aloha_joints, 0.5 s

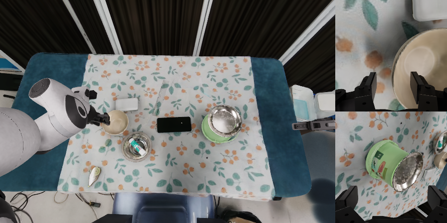R joints 4 11 -46 -120 43 94 61, 442 -433 253, 11 70 -70, -28 70 66, 85. L joints -2 16 9 -137 -29 149 -15, 485 293 61, 1 -21 -98, 4 -98 21, 42. Camera 251 -2 828, 36 1 -93, 4 -100 1
[-0.028, 0.284, 0.154, -2.400, -0.505, 2.605, -0.264, 0.49, 0.063, 0.188, -0.802, -2.090, 0.754, 1.632, 1.068, 1.00]

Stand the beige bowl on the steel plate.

[-0.031, 0.283, 0.158, -2.385, -0.496, 2.589, -0.270, 0.00, 0.063, 0.188, -0.802, -2.090, 0.754, 1.632, 1.068, 1.00]
